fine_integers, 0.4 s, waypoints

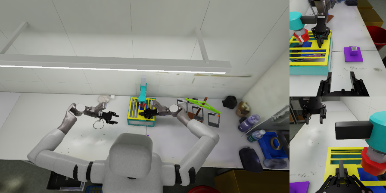R 465 -21 136, 2 94 -34, 100 -4 -4, 10. L 380 161 202, -1 -86 -50, -100 1 2, 45. Camera -126 -46 1235, 57 1 -82, 3 -100 1
46478,-2075,13629,-15060,-14002,-10150,1003,38002,16125,20194,15840,-15805,8937,4506

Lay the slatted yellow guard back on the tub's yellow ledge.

46662,-2126,12787,-15138,-13955,-10058,0,38003,16130,20188,15841,-15805,8936,4531
